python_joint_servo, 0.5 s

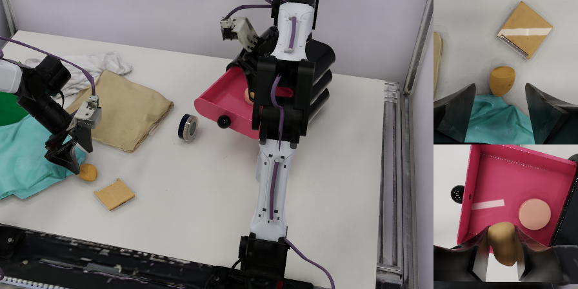R joints 2 110 110 -82 -36 -77, 377 -219 205, 8 60 -80, 99 -14 -1, 33. L joints -18 85 46 -38 40 68, 227 142 65, -4 -67 -74, -100 3 2, 68. Camera -659 -363 1048, 70 15 -70, 21 -98 0
right.servo_j([0.031, 1.928, 1.926, -1.432, -0.629, -1.339])
right.gripper.move(0.033)
left.servo_j([-0.314, 1.482, 0.810, -0.662, 0.696, 1.189])
left.gripper.move(0.068)

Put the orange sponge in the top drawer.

right.servo_j([0.020, 1.921, 1.945, -1.473, -0.715, -1.370])
right.gripper.move(0.017)
left.servo_j([-0.316, 1.489, 0.805, -0.664, 0.736, 1.230])
